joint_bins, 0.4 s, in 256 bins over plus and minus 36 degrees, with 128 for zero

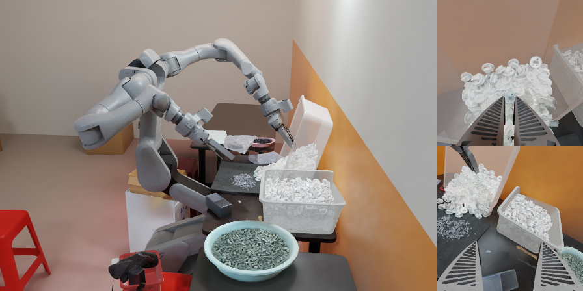R joints -137 -62 64 -168 114 -62 -55, 365 -244 215, 76 6 -65, 35 -87 33, 119. L joints -26 36 119 -102 -141 22 46, 649 48 171, 55 -14 -82, -26 -97 -1, 18. Camera 492 -1764 819, -10 93 -34, 99 10 0

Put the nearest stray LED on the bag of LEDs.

128 128 128 128 128 128 128 252 127 112 135 124 119 139 124 38
